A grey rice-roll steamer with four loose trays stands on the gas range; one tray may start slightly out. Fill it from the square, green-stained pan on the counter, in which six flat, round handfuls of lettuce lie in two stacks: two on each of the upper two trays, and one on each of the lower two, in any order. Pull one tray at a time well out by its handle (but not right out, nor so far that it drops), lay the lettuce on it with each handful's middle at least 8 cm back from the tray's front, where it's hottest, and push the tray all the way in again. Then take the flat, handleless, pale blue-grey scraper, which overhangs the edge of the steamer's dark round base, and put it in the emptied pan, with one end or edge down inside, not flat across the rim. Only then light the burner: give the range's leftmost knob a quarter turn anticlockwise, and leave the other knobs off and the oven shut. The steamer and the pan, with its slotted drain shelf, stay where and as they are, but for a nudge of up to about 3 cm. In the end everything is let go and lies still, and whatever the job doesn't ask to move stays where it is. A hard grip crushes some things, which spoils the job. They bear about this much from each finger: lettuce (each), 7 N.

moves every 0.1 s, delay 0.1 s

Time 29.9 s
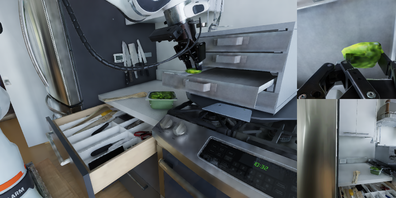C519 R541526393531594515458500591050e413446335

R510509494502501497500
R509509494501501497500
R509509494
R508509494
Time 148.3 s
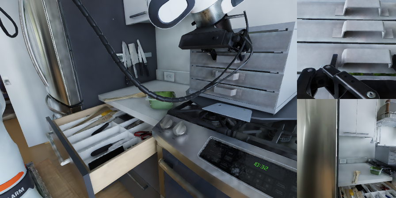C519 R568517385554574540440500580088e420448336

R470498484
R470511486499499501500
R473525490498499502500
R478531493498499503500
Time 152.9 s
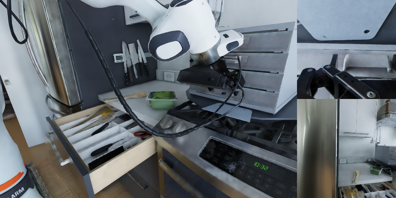C519 R565546383549580535440501580088e428452343

R501499506
R500500503
hold
hold
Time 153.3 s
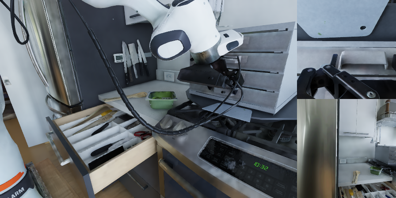C519 R565545385548580536440500580088e429452343

hold
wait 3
R499500499500500500472
R499500498500500500472
R499500498500500500475
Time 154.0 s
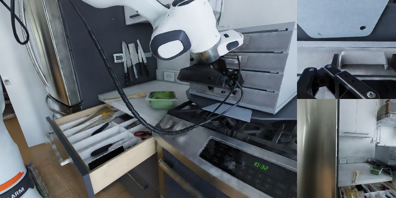C519 R565545385548580536440500580076e429452343

R499500499500500500484
R487500490500500500485
R475500481500500500485
R466500475
R457500468
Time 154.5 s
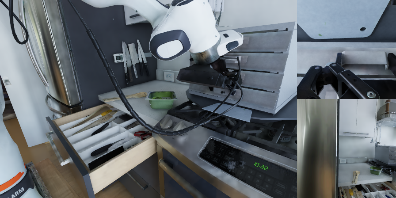C519 R563545383548580536440500580076e426451342

R451500464
R450500465
R448499465
R449499465
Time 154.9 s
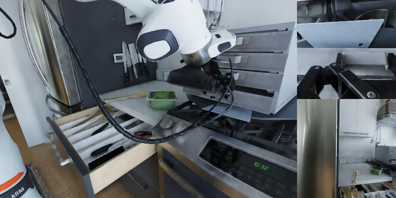C519 R553546375547580536441499580075e419448335

R452499467
R462498475
R466498478
R470498481
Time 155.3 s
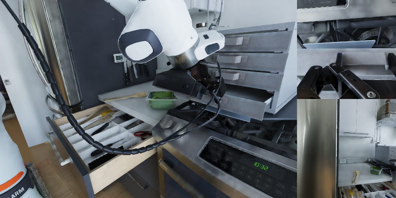C519 R543546368547580536441498581075e411445329

R474498483
R476498484
R479498485
R481498486
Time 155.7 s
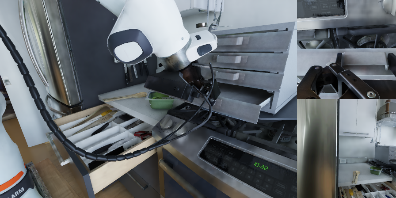C519 R538546365547580536441498580075e406445325

R483497488
R484497488
R484497489
R486497490
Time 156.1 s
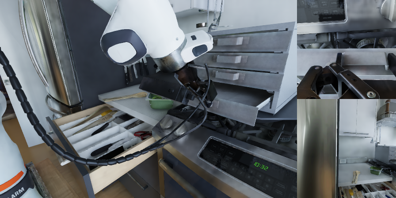C519 R536546363547580536441498580075e403445324

R488497492
R491497493
R493497495
R494497495
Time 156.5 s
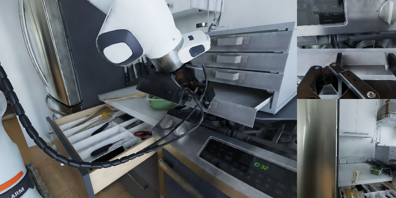C519 R534546362547580536441498580075e402444322

R494497496
R494497496
R494497496
R496497497
R498497498
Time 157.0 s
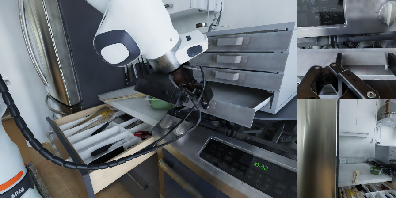C519 R532546361547580536441498581075e400444322

R501498499
R502498500
R503498501
R503499501
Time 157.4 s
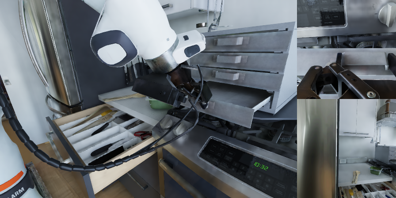C519 R532545360548580536441499581075e399444321

R503499501
R503499501
R503499501
R503499501
R503499501
R503499501
R503499501
R503499501
R503499501
R503499501
R503499501
R503499501
R502499501499499500514
R502499501500500500513
R489499492500500501513
R474503482502503503506
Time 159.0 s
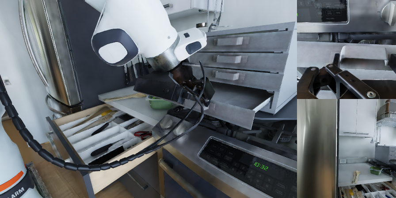C519 R534543361550579536438503578088e398445321

R465508476502504504500
R456510492500505509500
R451511511497505514500
R449512526496506517500
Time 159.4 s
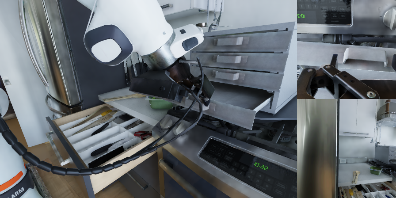C519 R530543357549580534437506578088e395445320

R450513532495508518500
R452514530494510519500
R453514527493511519500
R464511514495511515500
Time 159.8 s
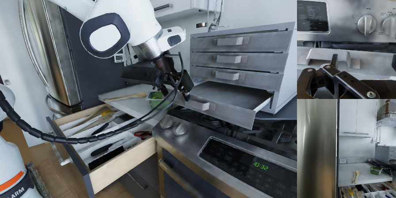C519 R519544370538588527436504577088e389445325

R466509513496512514500
R465510514495512514500
R462510519494513515500
R469509513495512512500
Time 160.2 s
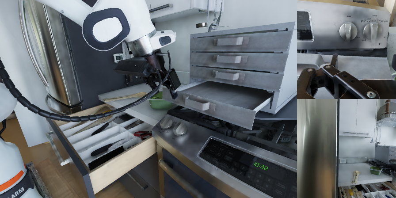C519 R509545381529594520438502579088e386445328

R470508515496513512500
R470509516495514512500
R468510521494515513500
R475510514495513510500
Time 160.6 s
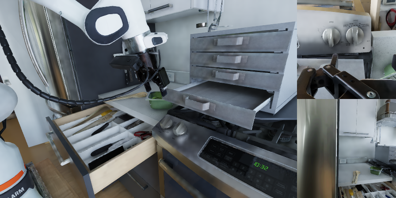C519 R503545389524596516441501580088e386445330

R479512517496514510500
R481514520496515510500
R480516527495516511500
R484515519496514509500
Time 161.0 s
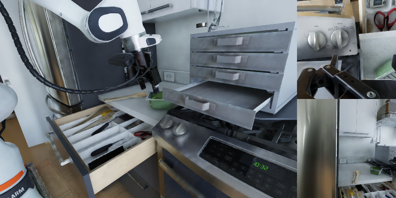C519 R496546400519598512445500584088e388445333

R488516522496515508500
R492516524496516508500
R492517530496518508500
R494516522497516507500
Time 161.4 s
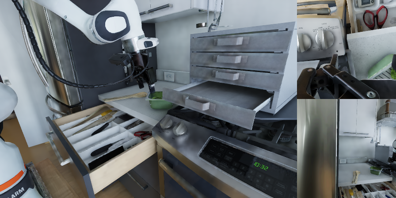C519 R494548411516598509450500587088e394445336

R499517523497516506500
R503518524497517505500
R505519529497518505500
R504518521497516505500
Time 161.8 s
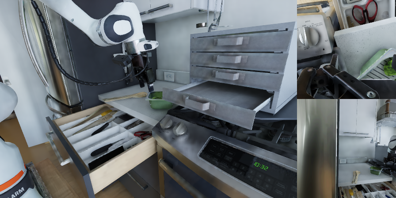C519 R494550422515598508457499590088e402446340

R507519522498516503500
R510520524498517502500
R512521530498519501500
R509519522499517501500
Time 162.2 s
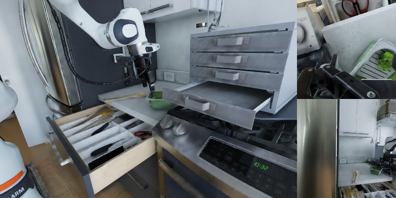C519 R497553432516598507464499593088e411447344

R510520525500517500500
R512521527500518498500
R513521530500518497500
R509520524500517498500
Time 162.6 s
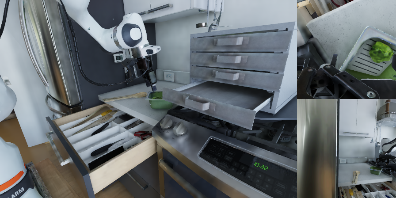C519 R500555442520598507472499596088e420450348

R509519521500516498500
R510518516499516498500
R510516512499515497500
R509516509499514498500
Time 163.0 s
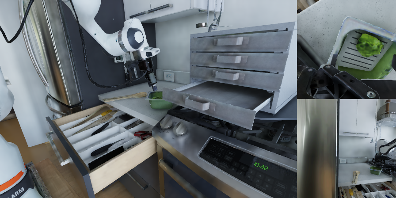C519 R502558450524597507478498597088e426453352

R507515505498514498500
R506514501498513499500
R505514498498512499500
R505513496497512499500
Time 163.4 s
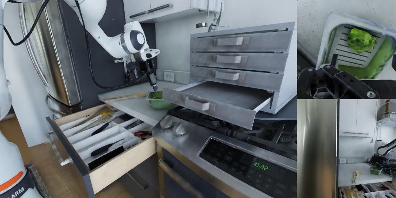C519 R504559456527596508482497598088e430456355

R505513495497512499500
R504513496497512499500
R503512493497511499500
R502512490496511500500
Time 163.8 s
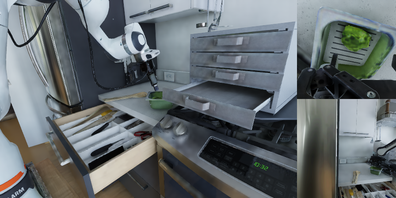C519 R505560459529595508485496599088e431457357

R501511487496510500500
R501510485496510500500
R500510485496509500500
R500510484496509501500
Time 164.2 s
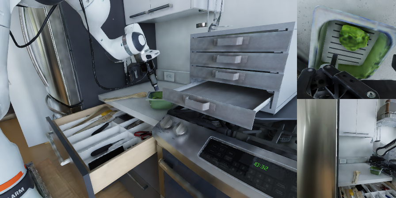C519 R506560459529595506486498599088e432458358

R500508488497508501500
R500506492499507500500
R500503496500505500500
R499501498
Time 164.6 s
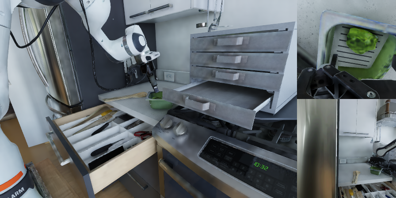C519 R506562456529596502492500600088e432458358

hold
hold
hold
hold
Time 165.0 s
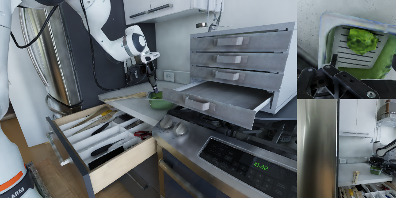C519 R506563456529596502494500600088e432458358

R500508500500499500482
R501515501500499500482
R502521501500499500484
R502523503501499500494
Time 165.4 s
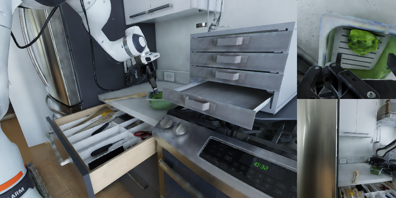C519 R506564456529596501494501600073e432459358

R503520505
R503516505
R503513505
R502511505
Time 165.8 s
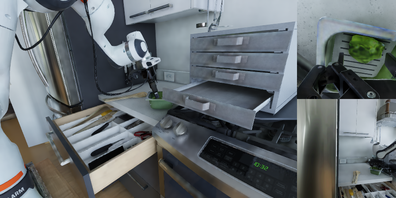C519 R506570456528596500494501600070e434461360

R502511506
R502511506
R502509505
R502506505
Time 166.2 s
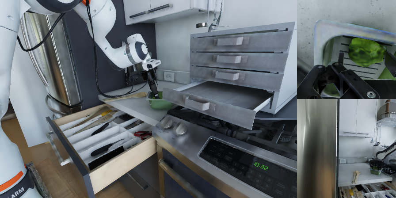C519 R507573456528596500494501600070e435462361

R502503505
R502502505
R501501505
R501501505
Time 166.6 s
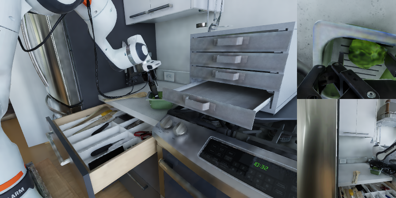C519 R507573456528596501493501600070e436462361

R501502504
R500502502
hold
hold
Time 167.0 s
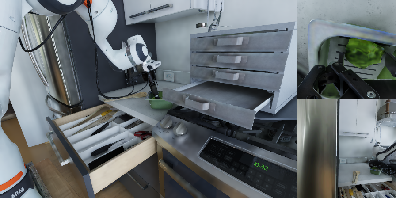C519 R507574457529596502493500600070e436462361

hold
hold
hold
R500499499500500500480
R500499499500500500480
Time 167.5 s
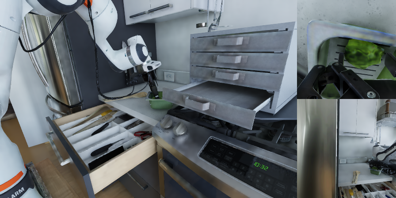C519 R507574457529596503493499600069e436462361

R500499499500500500482
R500499499500500500492
hold
R500498499
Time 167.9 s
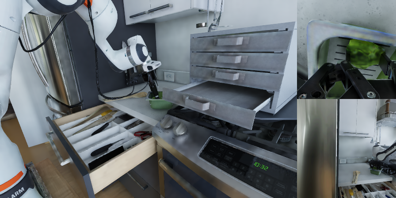C519 R507574457529596503493499600050e436462361

R500474499
R500450499
R499452498
R497463497
R495481497498499502500
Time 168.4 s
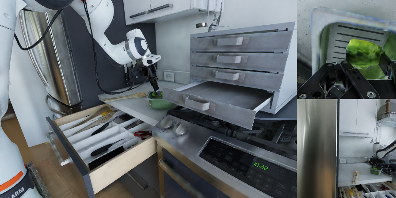C519 R508563458531595504494498600050e433460359

R495495497498499503500
R495501498498499503500
R497501499498499503500
hold
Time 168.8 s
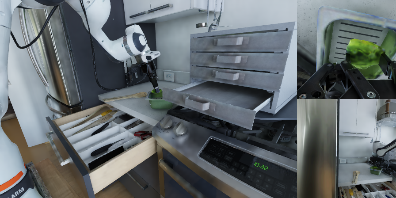C519 R507562457530595503493499600050e432458359

R500498501
R502498502
R502499503
R502500502
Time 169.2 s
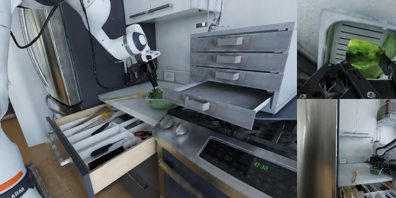C519 R507561457529596502493500600050e432458358

R501501502
R501502502
R500502501
hold
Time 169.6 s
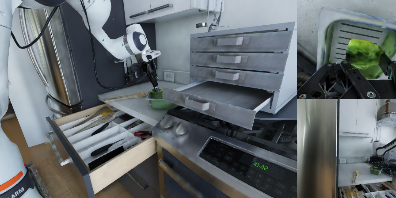C519 R507561457529596502493500600050e432459359

hold
hold
hold
R501484482501497499500
R502468464501494498500
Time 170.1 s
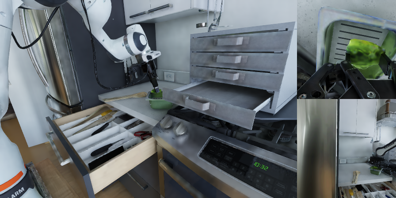C519 R507561457528596502492500600050e431458357

R503454446501492497500
R502445433501492496500
R501445426501491495500
R502449423501491494500
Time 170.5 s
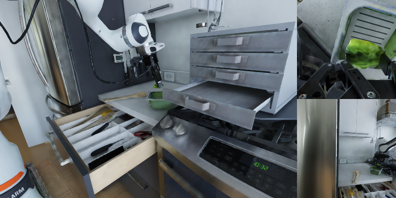C519 R511548444527596505484499599050e423452350

R505460429501491494500
R508470435501493494500
R510478443501493495500
R507486458501495496500
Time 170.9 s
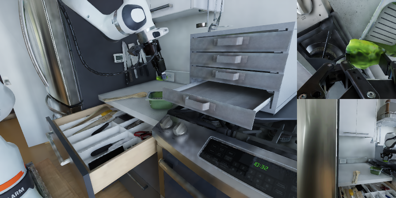C519 R514536426530595508475500597050e411447342

R511489461501495496500
R515491461502495496500
R520490457502495496500
R517492463502496496500
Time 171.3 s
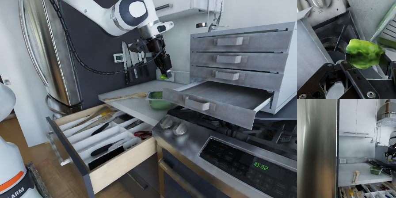C519 R518534417530595509470500596050e407446339

R520493463502496496500
R522495464502496496500
R526496461502495496500
R521497467501496496500
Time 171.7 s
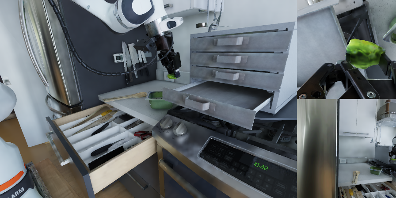C519 R525532407531594512466499594050e407445337

R524502468501496496500
R527507470502496496500
R530511470502495496500
R527511475502496497500
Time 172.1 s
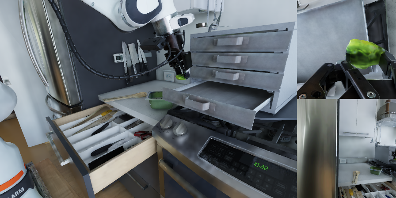C519 R534532397532594514460500592050e409446336

R524516481501498497500
R520518489
R517518493
R516517495
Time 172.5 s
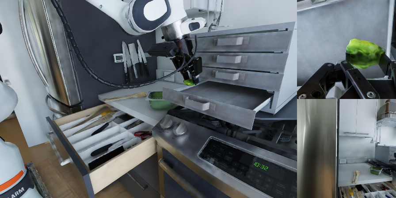C519 R539538393532594515458500591050e413446336

R515513494
R514510494
R513507494
R512506494
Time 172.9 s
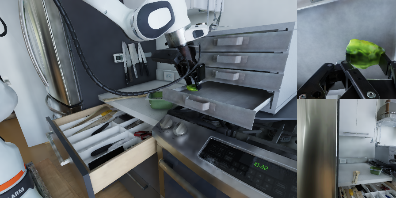C519 R541542392532594515458500591050e416447337

R512506494
R512506494
R511504495
R510502496
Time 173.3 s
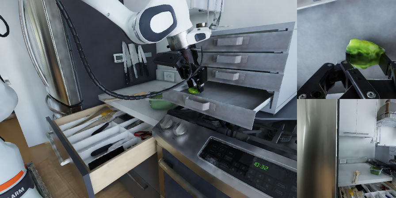C519 R542544391532594515458500591050e418447338

R508500497
R507498497
R507498497
R507498497
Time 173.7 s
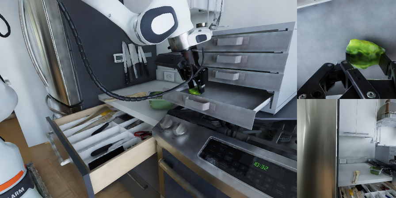C519 R543545391532594515458500591050e419448338

R505499497
R503500498
hold
hold
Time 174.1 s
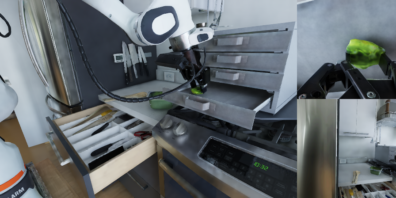C519 R545544391534593515459500591050e419448338

hold
hold
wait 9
R499499500500499500538
R499499500500499500538
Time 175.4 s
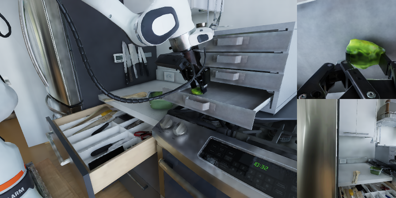C519 R545544391534593515459500591051e419448338

R496477492500496500536
R494456484500494500527
R487456471500493500518
R480464461500493501510
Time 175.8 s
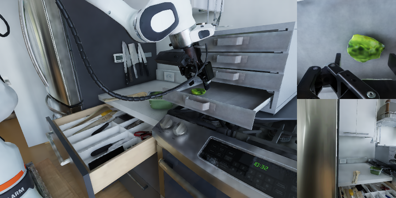C519 R545538388534592518454500589087e415447336

R474479455499493502500
R476492463499495502500
R474499463499496502500
R472501462499495502500
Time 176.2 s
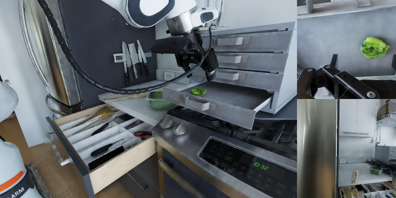C519 R540532377534592520449500586088e407445332

R470500458499495502500
R474499465499496502500
R473499464499495502500
R472501463499494502500
